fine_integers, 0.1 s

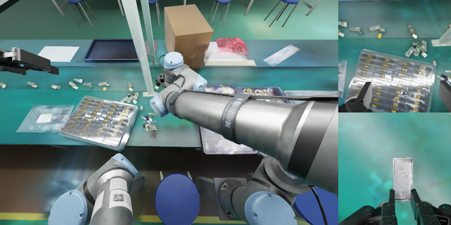R 498 -15 46, 0 0 -100, 75 -67 0, 22. L 374 374 408, 48 2 -88, 1 -100 -2, 88. Camera 125 0 640, 45 1 -89, 1 -100 0
49805,-1513,4567,28637,12829,-1,2226,37368,37414,40821,-30263,-138,-7667,8752

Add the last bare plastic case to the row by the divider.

47234,-8219,5522,29803,9819,-10,759,37369,37415,40823,-30263,-139,-7667,8760
